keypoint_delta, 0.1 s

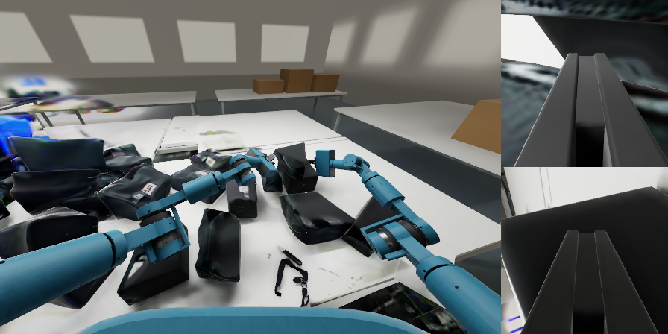R 349 510 812, -43 42 80, 8 90 -43, 0. L 111 452 696, 54 49 69, 58 37 -72, 0. Base. Camera 607, 0 56 83, 100 0 0

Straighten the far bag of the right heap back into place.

R500504499500499500500499500 L498500502499501500499501500 B500500500
